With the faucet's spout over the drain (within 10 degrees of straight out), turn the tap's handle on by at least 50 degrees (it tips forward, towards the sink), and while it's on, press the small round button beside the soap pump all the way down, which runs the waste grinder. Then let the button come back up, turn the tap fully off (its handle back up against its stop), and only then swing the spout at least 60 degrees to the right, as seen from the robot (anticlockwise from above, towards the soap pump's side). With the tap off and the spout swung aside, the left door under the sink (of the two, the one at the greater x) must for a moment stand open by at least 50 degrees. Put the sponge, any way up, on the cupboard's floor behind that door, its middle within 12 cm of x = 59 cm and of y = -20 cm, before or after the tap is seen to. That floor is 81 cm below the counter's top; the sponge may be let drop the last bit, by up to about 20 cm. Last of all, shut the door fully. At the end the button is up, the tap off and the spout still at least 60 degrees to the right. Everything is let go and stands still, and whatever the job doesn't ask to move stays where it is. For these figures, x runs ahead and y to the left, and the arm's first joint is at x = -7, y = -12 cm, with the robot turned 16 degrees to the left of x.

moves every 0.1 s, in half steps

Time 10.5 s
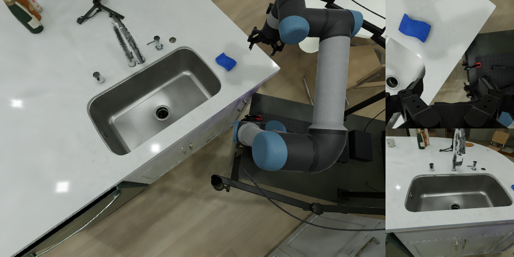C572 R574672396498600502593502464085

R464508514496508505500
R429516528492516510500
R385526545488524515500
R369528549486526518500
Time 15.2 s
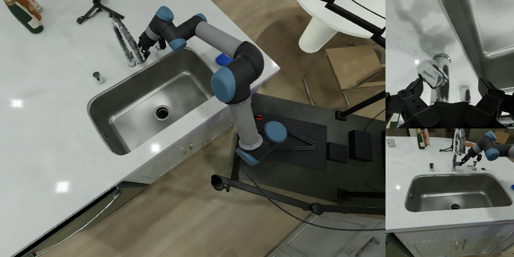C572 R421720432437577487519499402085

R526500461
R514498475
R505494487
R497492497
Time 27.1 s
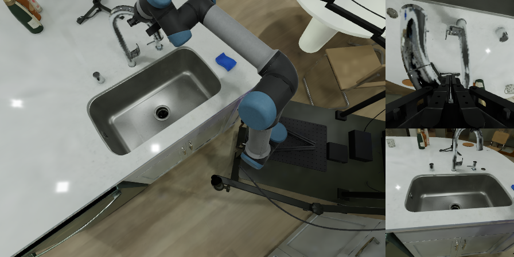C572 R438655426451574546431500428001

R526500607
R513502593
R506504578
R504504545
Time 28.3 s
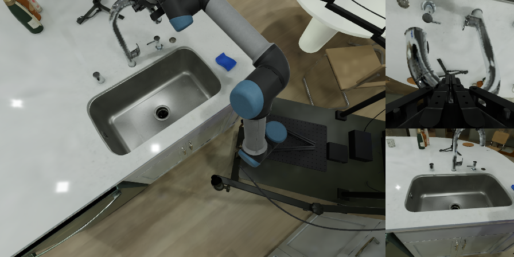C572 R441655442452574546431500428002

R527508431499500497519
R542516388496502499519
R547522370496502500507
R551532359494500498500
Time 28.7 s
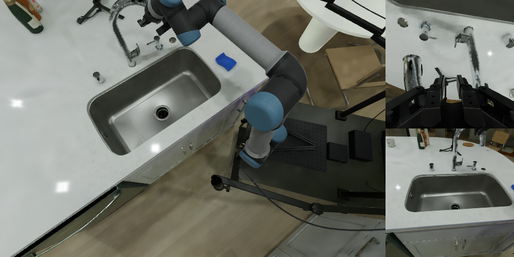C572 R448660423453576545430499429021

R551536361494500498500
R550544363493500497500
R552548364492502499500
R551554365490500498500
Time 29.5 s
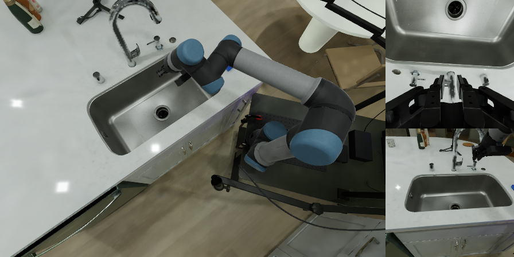C572 R467681376458583537428495430021

R551566372490500498500
R550570374490500498500
R551572376490500498500
R550576378490500498500
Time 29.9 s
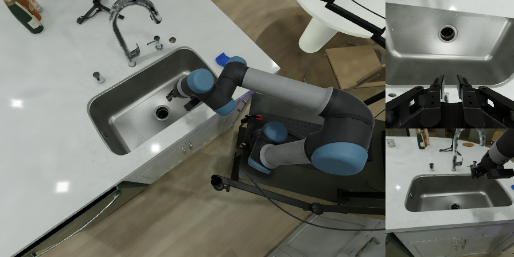C572 R476694354460586532428491431021

R552578379488500497500
R551582382488500497500
R550584384488500497500
R548590390489500500500
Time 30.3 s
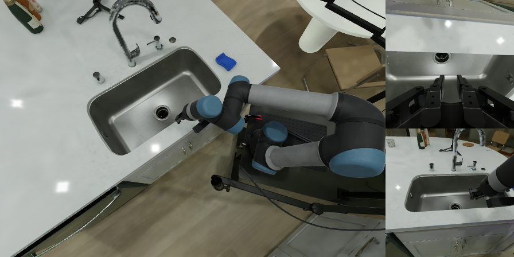C572 R486710333462589525427488432021

R547596392489500500500
R543604401487500499500
R541610407488498497500
R534622421488498497500
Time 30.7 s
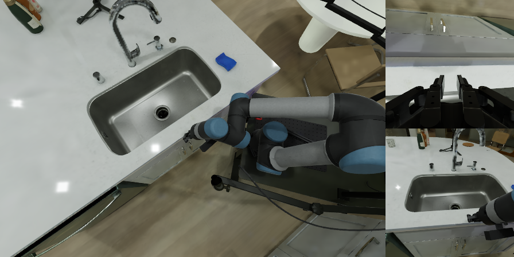C572 R493729316463591519427484433021

R527632431488498497500
R518642449490500498500
R514644458490500498500
R509648471492500499500
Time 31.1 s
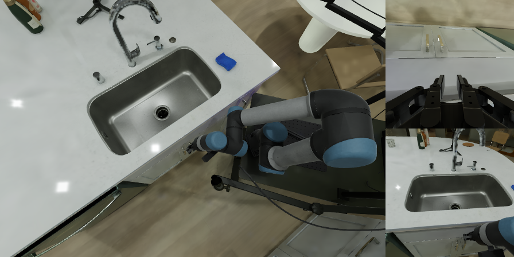C572 R496755307464592513427481435021

R505648476492498499500
R501650486
R502650490
R500650494502502501500
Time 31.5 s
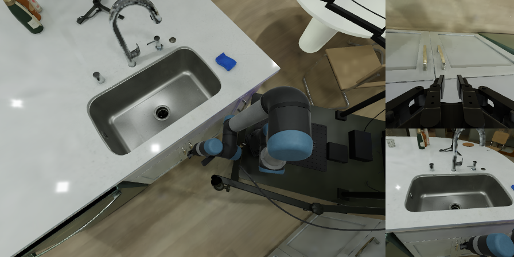C572 R496782306464593511427479435021

R498650495504504501500
R491650496514506503500
R486648499521506506500
R475630499539512509500
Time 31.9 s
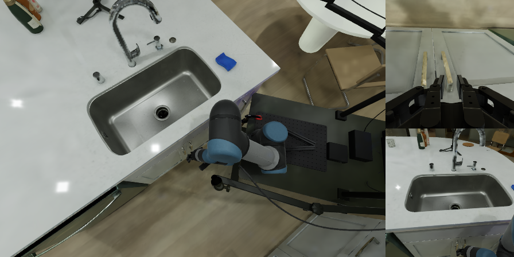C572 R494810306462590522425484436021

R468612498552516514500
R468578505560516517500
R476558512557512520500
R485530516543508517500
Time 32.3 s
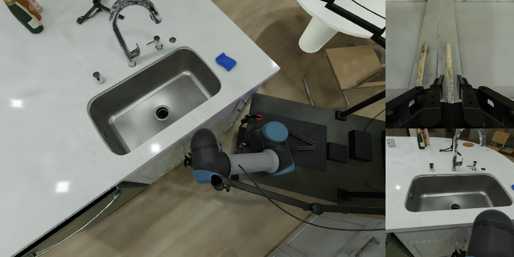C572 R489824308457572555420498440021

R494520510529504514500
R499508504512502507500
R499504497
R500500496
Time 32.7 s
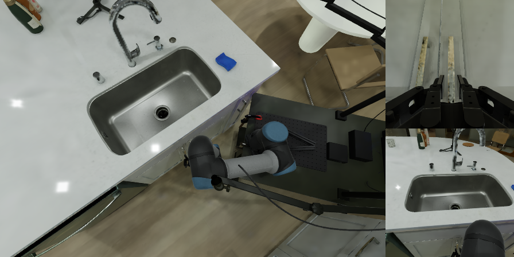C572 R489826310456564562419500442021

R500500496
R500498496
R500500496
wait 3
R492512510
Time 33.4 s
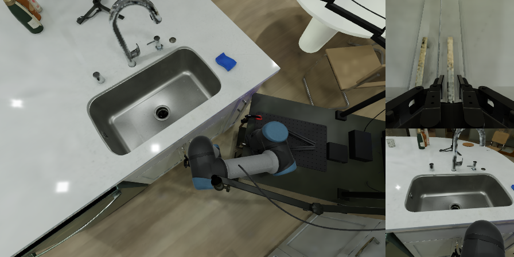C572 R489826309455564562419500442021

R485524522
R483532528
R483530526
R485524522
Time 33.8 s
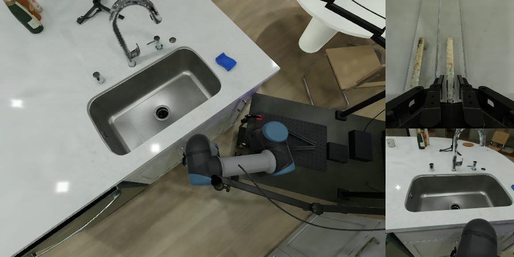C572 R486830313455564562419500441021

R485522522
R492514514
R497508507
hold
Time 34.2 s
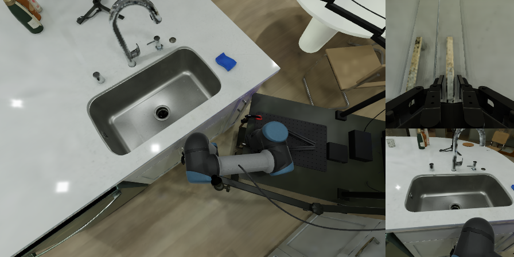C572 R484833315455564562419500441021

hold
R501502503
R503500503
hold
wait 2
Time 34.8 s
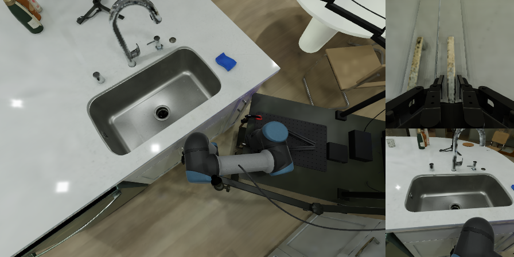C572 R484833316455564562419500442021

hold
R500500500501500498492
R500500500501500498492
R500500500500500500492
hold
